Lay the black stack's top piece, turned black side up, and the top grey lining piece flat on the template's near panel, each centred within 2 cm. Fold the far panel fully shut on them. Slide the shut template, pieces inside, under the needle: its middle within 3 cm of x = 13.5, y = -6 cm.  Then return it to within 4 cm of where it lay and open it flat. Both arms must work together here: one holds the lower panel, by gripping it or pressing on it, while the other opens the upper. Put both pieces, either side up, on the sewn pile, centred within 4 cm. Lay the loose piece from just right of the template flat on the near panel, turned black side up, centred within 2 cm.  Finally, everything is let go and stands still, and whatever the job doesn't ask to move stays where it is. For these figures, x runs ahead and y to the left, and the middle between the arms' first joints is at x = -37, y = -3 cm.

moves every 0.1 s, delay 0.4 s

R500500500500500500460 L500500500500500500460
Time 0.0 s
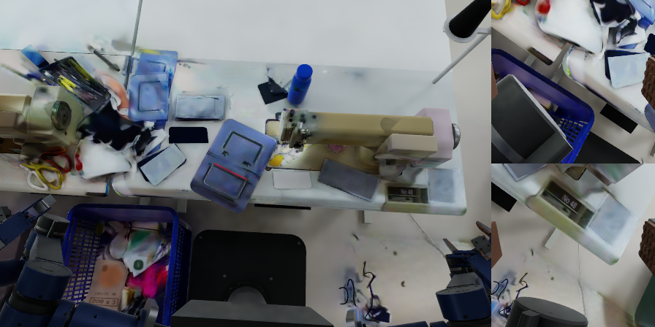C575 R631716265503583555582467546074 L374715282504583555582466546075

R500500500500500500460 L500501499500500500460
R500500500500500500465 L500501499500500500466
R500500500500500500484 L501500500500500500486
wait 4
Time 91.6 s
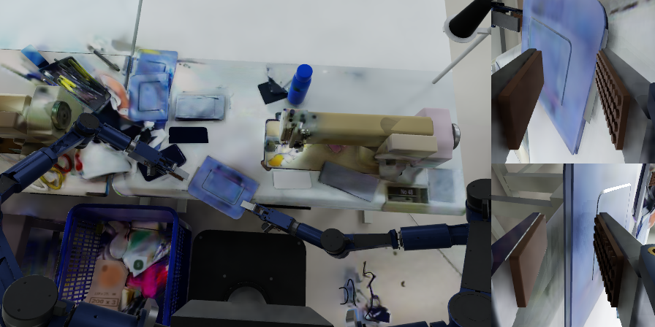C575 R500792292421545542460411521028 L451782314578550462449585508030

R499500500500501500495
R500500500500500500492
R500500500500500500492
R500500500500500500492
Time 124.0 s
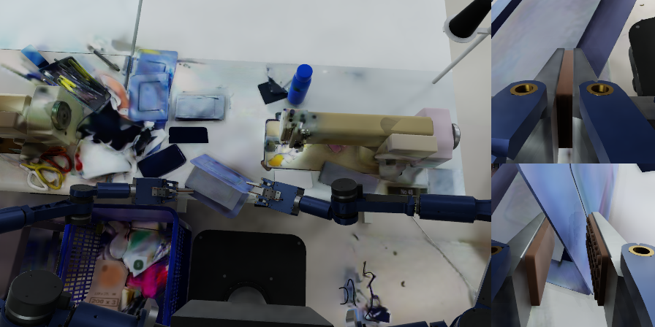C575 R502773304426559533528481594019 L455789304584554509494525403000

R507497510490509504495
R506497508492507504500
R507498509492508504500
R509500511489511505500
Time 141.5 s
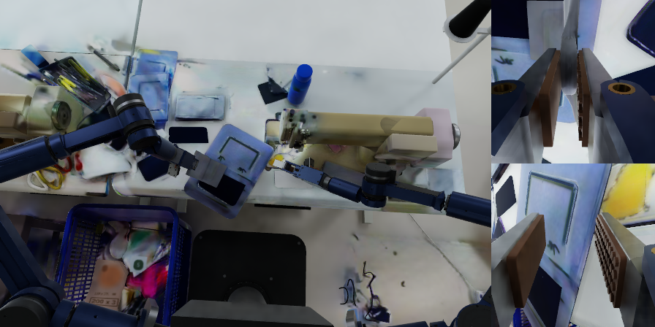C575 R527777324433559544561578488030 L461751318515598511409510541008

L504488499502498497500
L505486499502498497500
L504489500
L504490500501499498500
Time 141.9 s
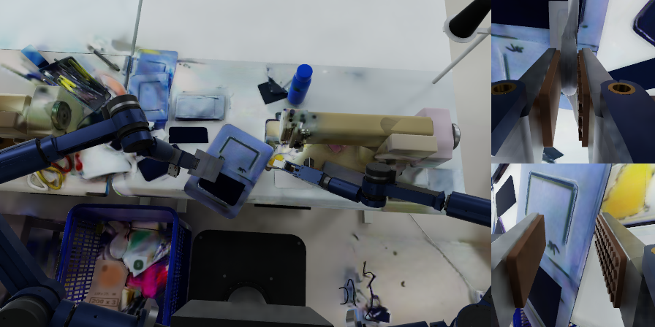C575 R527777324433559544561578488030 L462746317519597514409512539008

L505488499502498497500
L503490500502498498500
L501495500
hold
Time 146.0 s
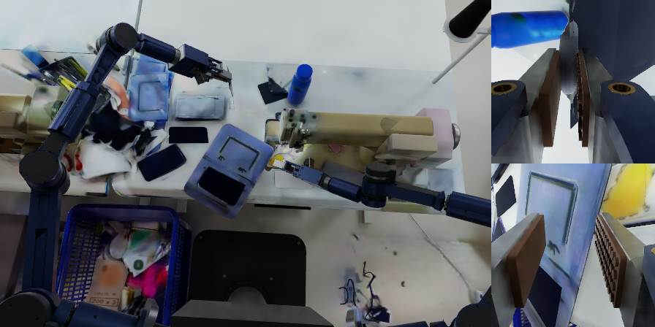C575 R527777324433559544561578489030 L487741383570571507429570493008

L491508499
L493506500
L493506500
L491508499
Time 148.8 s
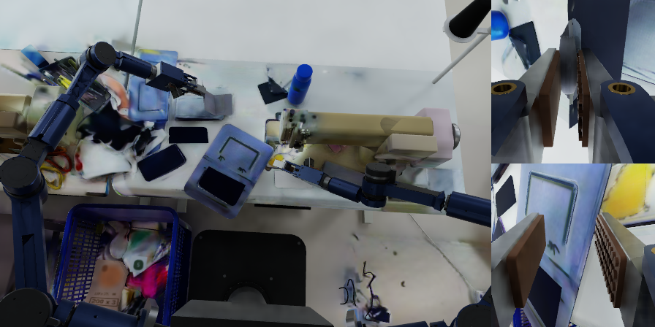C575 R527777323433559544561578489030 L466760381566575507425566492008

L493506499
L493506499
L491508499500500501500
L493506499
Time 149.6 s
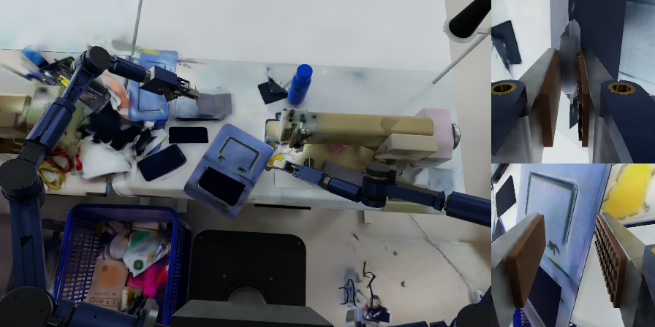C575 R527777323433559544561578489030 L459765381564576507424564491008

L491509499
L493506499
L493506499500500501500
L490508499
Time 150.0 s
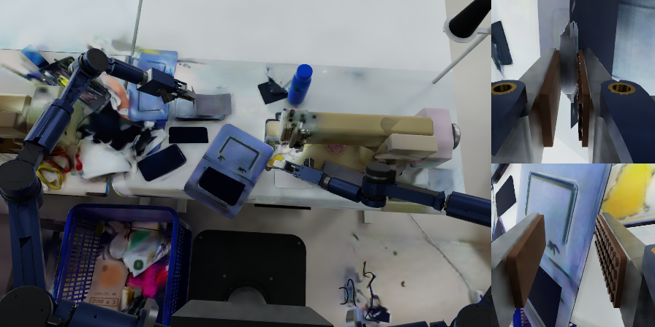C575 R527777323433559544561578489030 L456768380563577506423564492008

L493506499500500501500
L493506500
L491508499500500502500
L493506499
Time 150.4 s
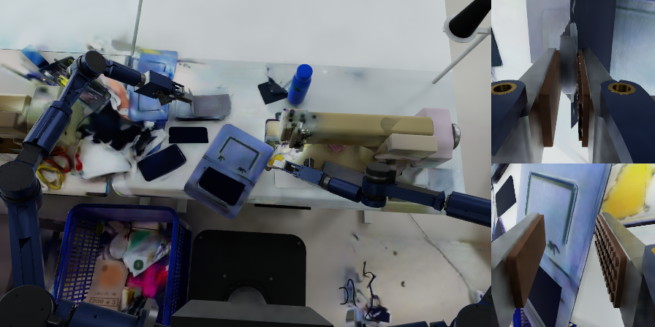C575 R527777323433559544561578489030 L453771379562578506423563492008

L493506499
L491509499
L493507499
L492507499499500501500
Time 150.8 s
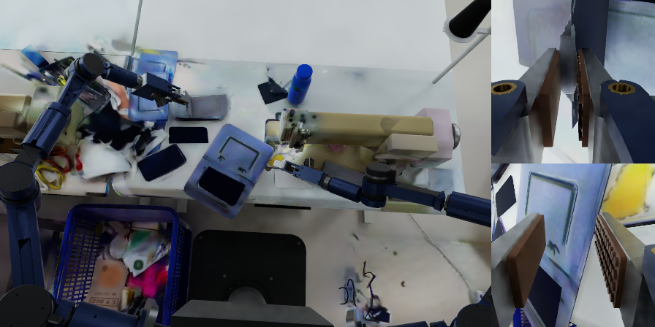C575 R527777323433559544561578489030 L450774379561579506421561492008

L490509499
L493507500
L493507499500500502500
L491509498
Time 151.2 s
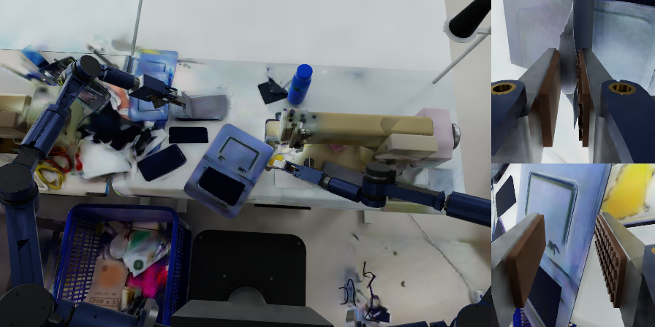C575 R527777323433559544561578489030 L447776379561579506421561492009

L493506499500500501506
L493506499
L491509499
L493507499
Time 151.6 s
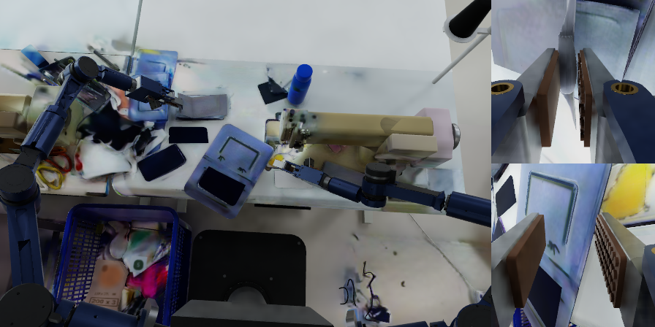C575 R527777323433559544561578489030 L443779379559580506420559492010

L493506499500500502500
L491508499
L494505499500500501514
L498502500499500500512
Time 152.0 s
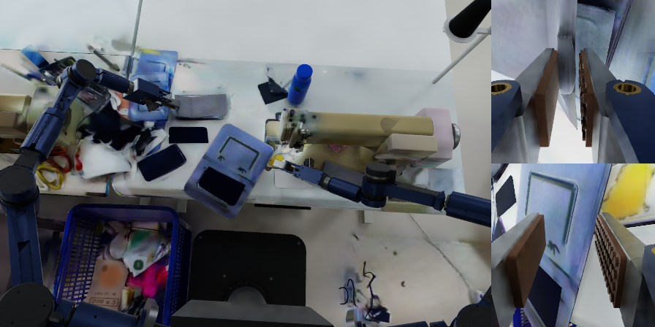C575 R527777323433559544561578489030 L440782379559581507420559492011

L500500500500500500509
hold
hold
hold
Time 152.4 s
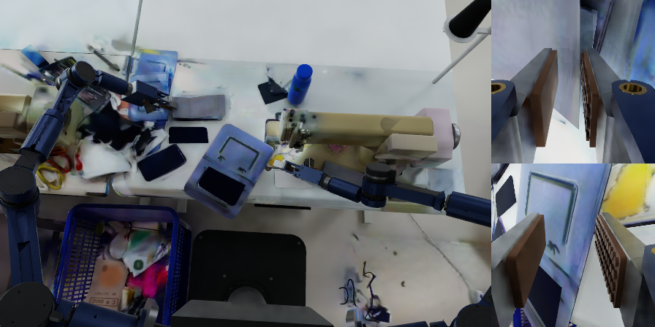C575 R527777323433559544561578489030 L437785378557582506418557492017

hold
hold
L495498500
L490497499
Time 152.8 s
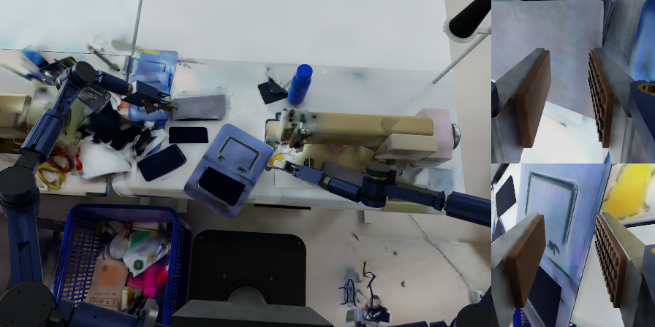C575 R527777323433559544561578489030 L438785378557582506418557492022

L492498499
L493495499
L493490499
L493487500500500500505
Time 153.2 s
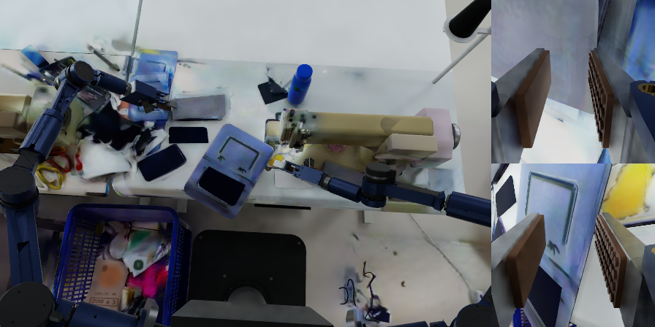C575 R527777323433559544561578489030 L436784378557582506418557492022

L494487500500500500505
L494487500500500500507
L495487500
L495487500500500500505
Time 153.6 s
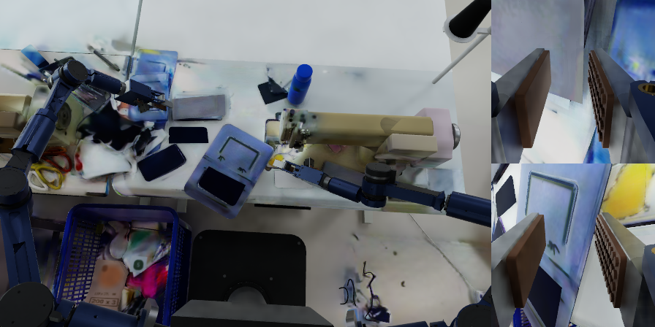C575 R527777323433559544561578489030 L433782378557582506418557492022

L495488500
L497493501
L499498500
hold
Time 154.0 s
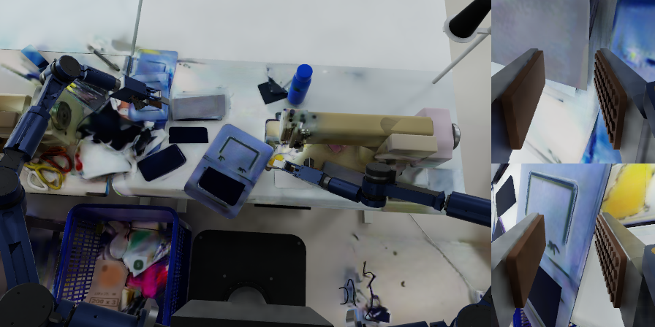C575 R527777323433559544561578489030 L431776378557582506418557492029

hold
hold
hold
L505501496499501500500
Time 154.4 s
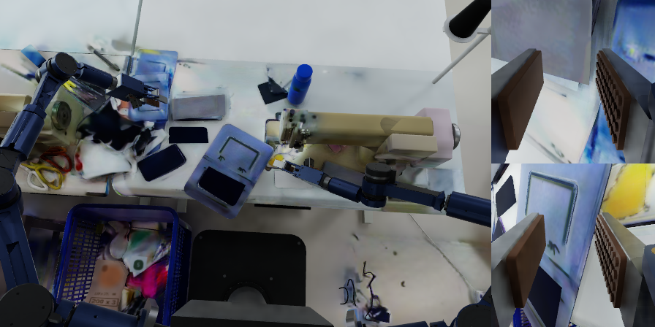C575 R527777323433559544561578489030 L430774378557582506419557492031

L519503484497504502500
L534505467495508505500
L547506451493512507500
L552505440493514510500
L551504432495516513500
L545502429498518514500
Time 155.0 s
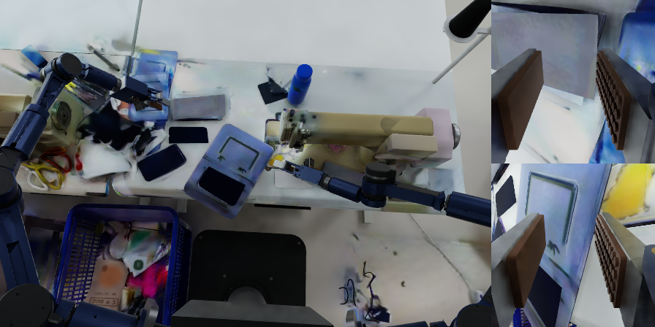C575 R527777323433559544561578489030 L434775373555584501417555493031

L537500431502519516500
L528499437506518516500
L520497446509517515500
L513495455511515513500
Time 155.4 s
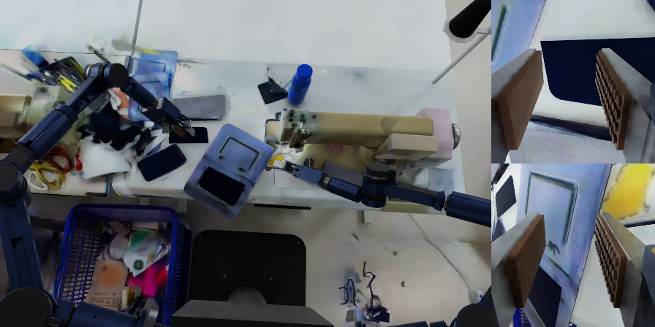C575 R527777323433559544561578489030 L455777347539591484409540506031

L510494466512513510500
L507494475511511508500
L505494483509509505500
L504496491505505502500
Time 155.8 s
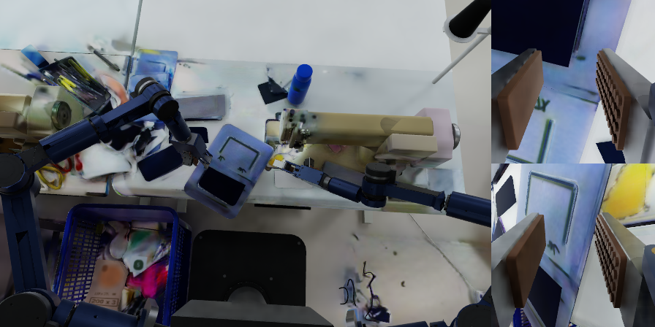C575 R527777323433559544561578489030 L466777322512598486406516531031

L502498497
hold
hold
hold
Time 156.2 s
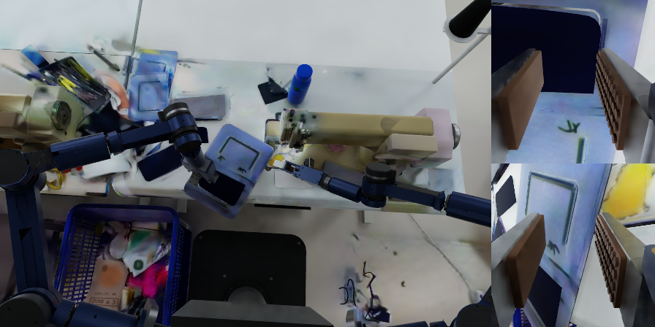C575 R527777323433559544561578489030 L468775312501600499411502545031

hold
L498505502500501500500
L497509505
L497510506500501500500
L497510506500502500500
L497511506
L497511506500501501500
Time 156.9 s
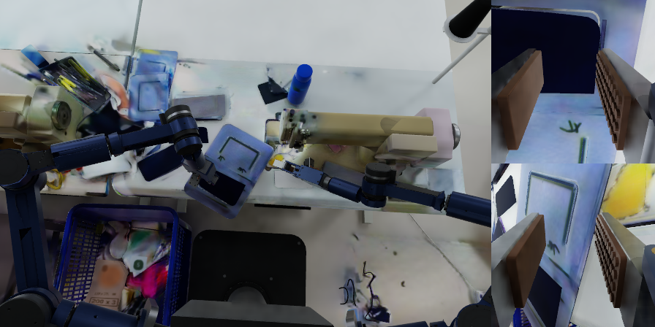C575 R527777323433559544561578489030 L468775312500600500411500546031

L498506503
L499506502
L498508503500501500500
L498507503
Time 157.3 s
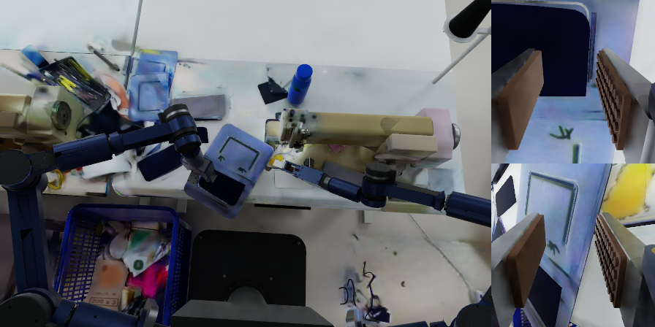C575 R527777323433559544561578489030 L467780315500600500412500548031

L499507502
L499507501
L499506501
L500506501500501500500
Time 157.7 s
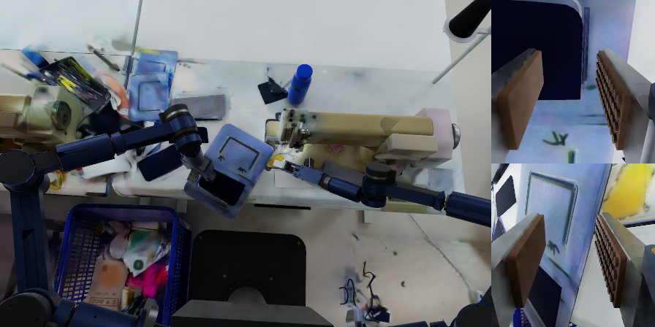C575 R527777323433559544561578489030 L466783316499600500413500549031

L500505501
L500505500
L500504500
L500504500
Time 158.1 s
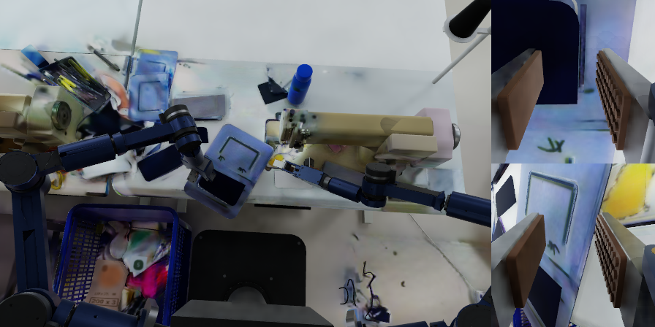C575 R527777323433559544561578489030 L465785317499600500413500549031

L500504500
L499503500
L499503500
hold
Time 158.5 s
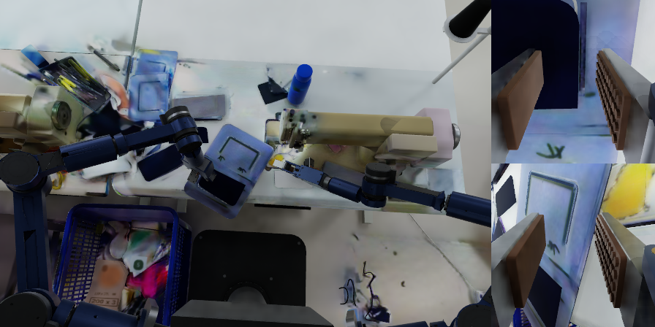C575 R527777323433559544561578489030 L465787317499600500413500550031

L500501500
L500502500
L500503500
L500503499
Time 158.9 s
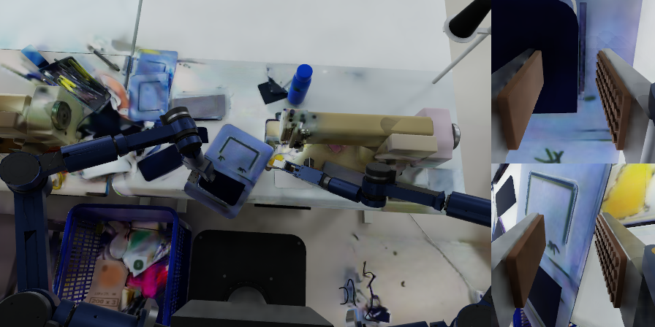C575 R527777323433559544561578489030 L465788317499600500413500550031

L500502500
L500502500
L500503500
L500503500
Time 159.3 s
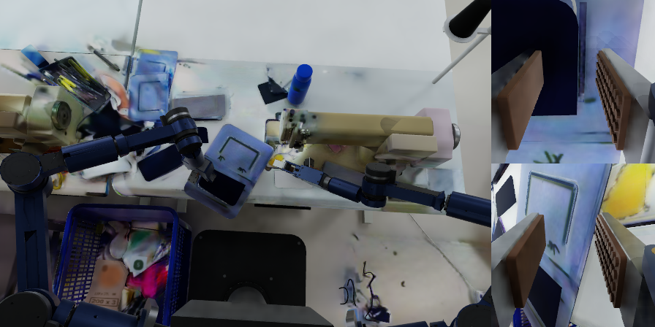C575 R527777323433559544561578489030 L465789317499600500413500550031

L500502500
L500502500
hold
hold
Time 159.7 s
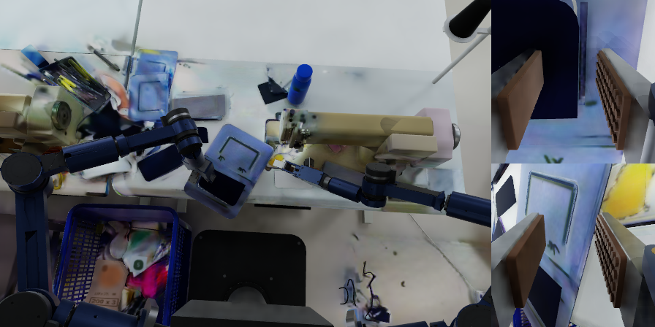C575 R527777323433559544561578489030 L465790317499600500413500550031

hold
hold
L500500500500500500495
L500500500500500500495
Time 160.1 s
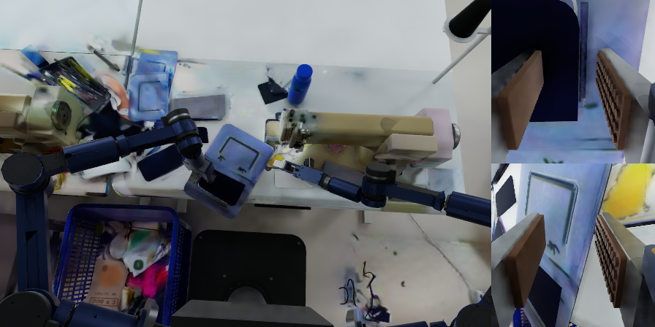C575 R527777323433559544561578489030 L465791317499600500413500550031

L500500500500500500492
L500500500500500500492
L500500500500500500492
L500500500500500500492
L500500500500500500492
L500500500500500500494
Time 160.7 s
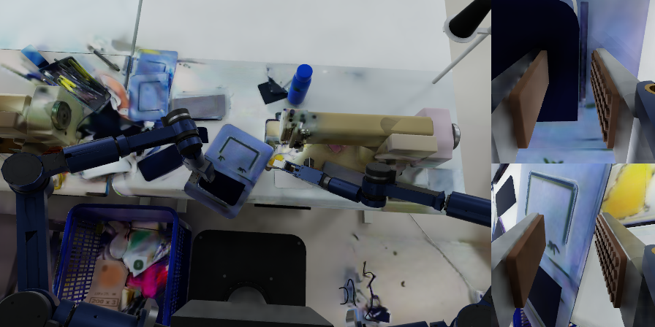C575 R527777323433559544561578489030 L465791317499600500413500550023

L500500500500500500495
L500500500500500500495
L500500500500500500495
L500500500500500500495
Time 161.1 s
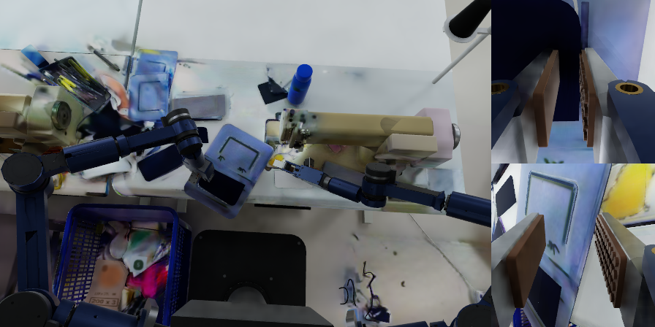C575 R527777323433559544561578489030 L465791317499600500413500550011

L500500500500500500495
L500500500500500500506
hold
hold
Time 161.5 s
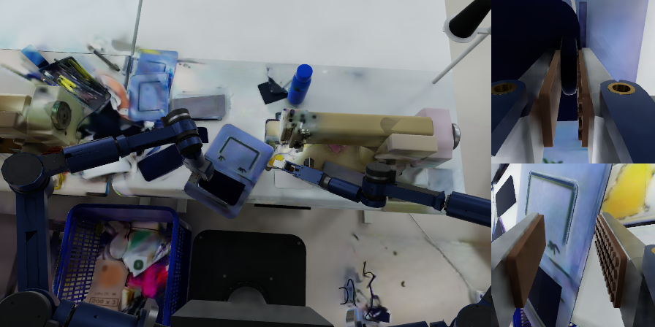C575 R527777323433559544561578489030 L465791317499600500413500550008

hold
L500494500
L500488500
L500486501
L500486501
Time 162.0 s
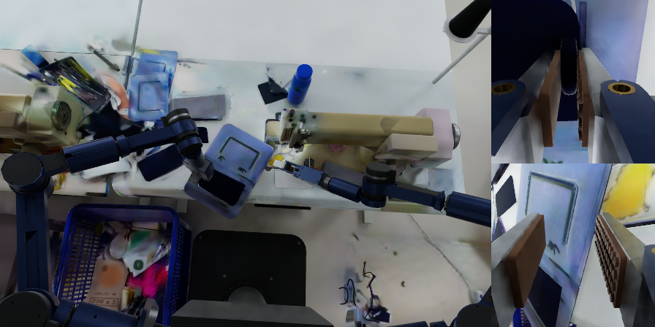C575 R527777323433559544561578489030 L465791317499600500413500550008

L501486500
L501486500
L501485501501499498500
L501485501
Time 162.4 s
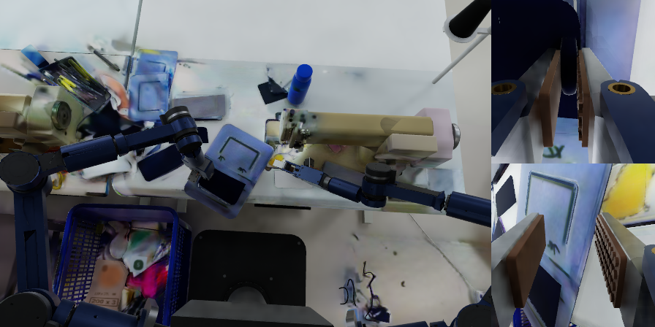C575 R527777323433559544561578489030 L466787317500600500413500550008

L500488501
L501489501501499498500
L502487501502498497500
L501485501502498497500
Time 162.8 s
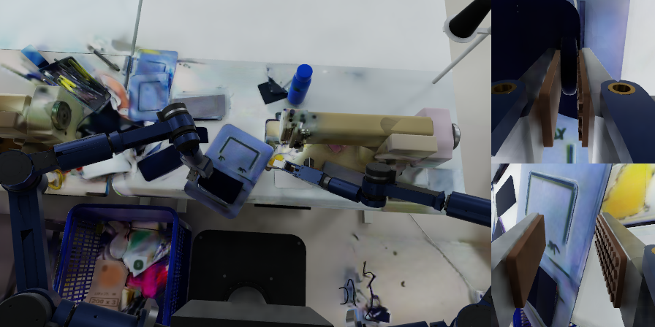C575 R527777323433559544561578489030 L466781317501600501413500550008

L501490500
L501490500501499498500
L502487500502498498500
L502485501502498497500
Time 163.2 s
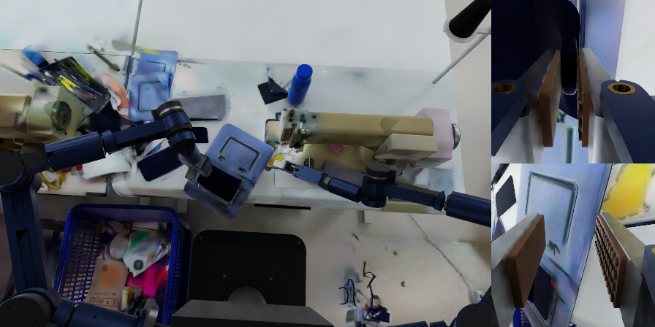C575 R527777323433559544561578489030 L466776317504600503412502548008

L502490501
L501490501502498498500
L502487501502498497500
L502486501502498497500
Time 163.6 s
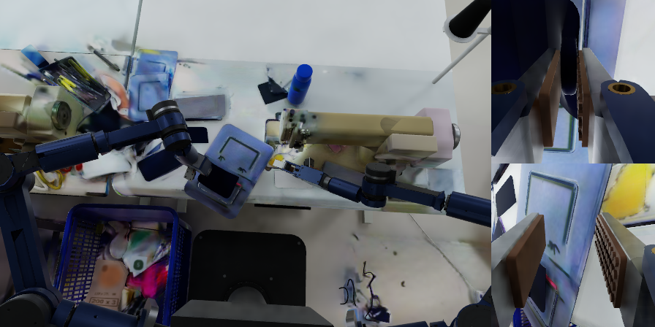C575 R527777323433559544561578489030 L467771317507600505412504546008

L502490501502498498500
L503489501502498497500
L503487500502498496500
L502486501502498497500
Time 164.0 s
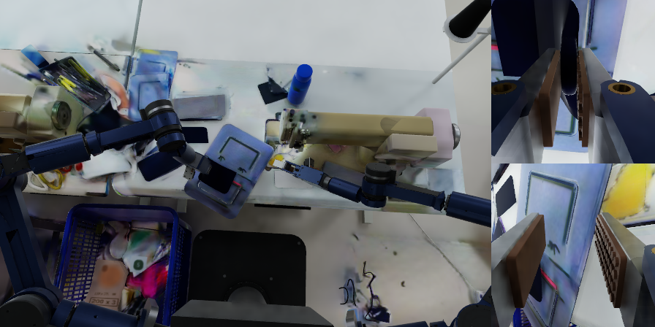C575 R527777323433559544561578489030 L468766317511599507411506544008

L502488501502498497500
L503488501502498497500
L503487501502497496500
L504486500502497496500
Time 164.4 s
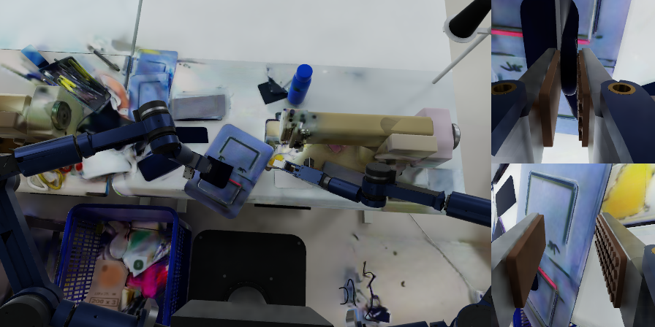C575 R527777323433559544561578489030 L469761318515598511410509542008

L502488500502498497500
L503488501502498497500
L503487501503498496500
L503488501502498497500
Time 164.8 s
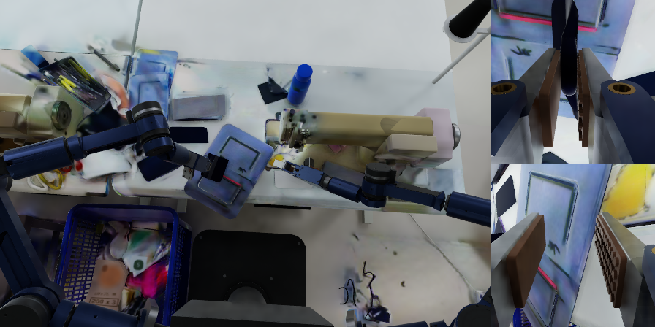C575 R527777323433559544561578489030 L470756318519597514409513539008

L501494501
hold
hold
hold
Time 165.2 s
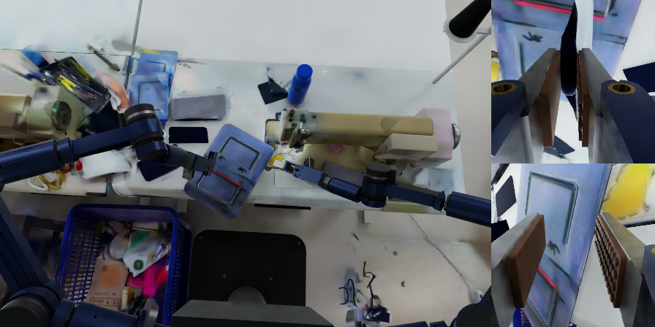C575 R527777323433559544561578489030 L472751317524596518408516537008

hold
hold
L501500501
L502501504498499499500
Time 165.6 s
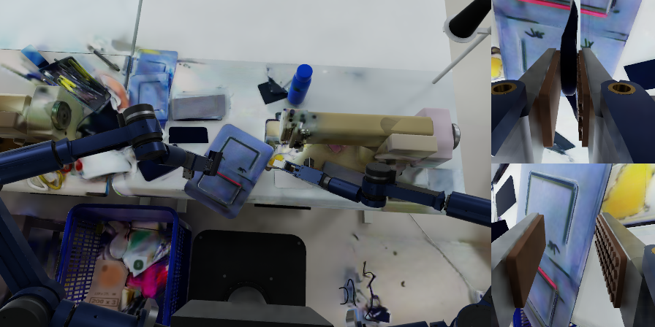C575 R527777323433559544561578489030 L472750318524595518408516537008

L504502509496498498500
L507503515494497498500
L510503519492496497500
L513503522491495495500
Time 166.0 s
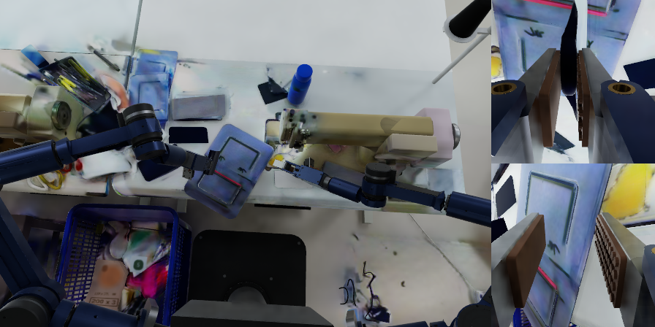C575 R527777323433559544561578489030 L472750318524595518408517536008

L514504526490495494500
L514504531490494493500
L515503536490493491500
L515502539491493490500
